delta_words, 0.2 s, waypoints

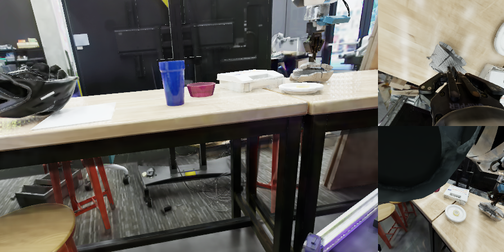R 568 62 1076, 3 100 5, -84 5 -53, 9. Camera 168, -2 31 95, 100 7 0

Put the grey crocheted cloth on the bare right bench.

R left 10 down 11 near 8 tipnear 3 ccw 1 tipleft 1 close 9
